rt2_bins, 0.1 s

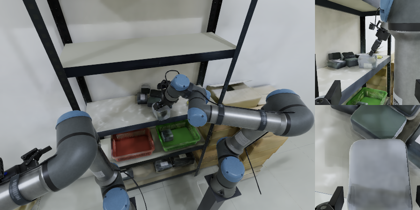R 399 -32 79, 48 11 -87, 21 -98 -1, 87. L 161 511 149, 41 -91 7, -91 -41 0, 88. Camera -303 205 729, 73 -21 -65, -27 -96 1

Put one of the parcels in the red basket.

0 128 128 128 128 128 128 0 128 128 128 128 128 128 0
